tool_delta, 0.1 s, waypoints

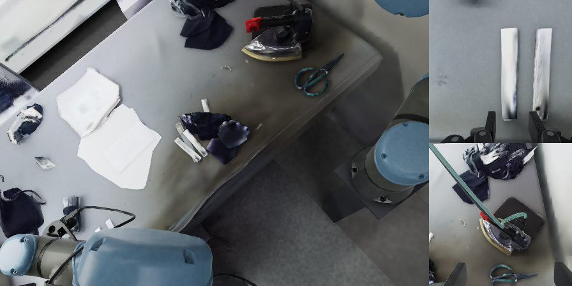R 89 436 521, -26 88 40, 83 -2 56, 88. L -495 826 -18, 1 100 0, 77 0 63, 37. Camera 864, -21 92 33, 98 22 0

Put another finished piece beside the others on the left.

L501498478501500500501
